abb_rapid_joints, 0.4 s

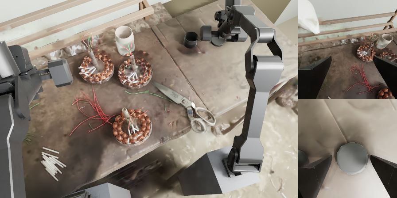R joints -18 136 109 -41 0 0, 517 -415 15, 35 -11 -93, -30 -95 0, 81. L joints 1 70 74 -43 0 1, 357 258 287, 78 1 -63, 0 -100 -1, 86. Camera -15 56 763, 41 -11 -91, -28 -96 0
T_ROB_R: MoveAbsJ [-17.9,136.0,108.6,-40.8,-0.1,0.0], vmax, fine, tool0;
T_ROB_R: g_MoveTo 80.8;
T_ROB_L: MoveAbsJ [1.2,70.3,74.0,-43.0,0.2,1.4], vmax, fine, tool0;
T_ROB_L: g_MoveTo 85.7;

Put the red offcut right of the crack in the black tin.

T_ROB_R: MoveAbsJ [-18.1,135.2,108.1,-41.2,-0.1,0.0], vmax, fine, tool0;
T_ROB_R: g_MoveTo 77.8;
